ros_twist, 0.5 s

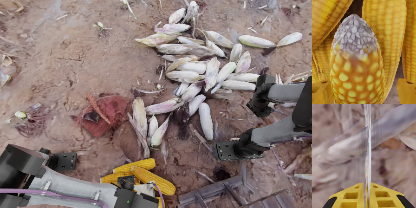R 175 -564 254, -6 -50 -86, -91 -33 25, 1. L -131 86 271, 1 6 -100, -100 -9 -1, 63. Camera -81 -1 991, 41 -6 -91, -7 -100 4

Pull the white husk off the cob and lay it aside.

right_twist: {linear: {x: -0.001, y: 0.001, z: 0.000}, angular: {x: 0.00, y: 0.00, z: 0.01}}
right_gripper: {position: 0.045}
left_twist: {linear: {x: 0.000, y: -0.001, z: 0.000}, angular: {x: 0.00, y: 0.00, z: 0.00}}
left_gripper: {position: 0.064}
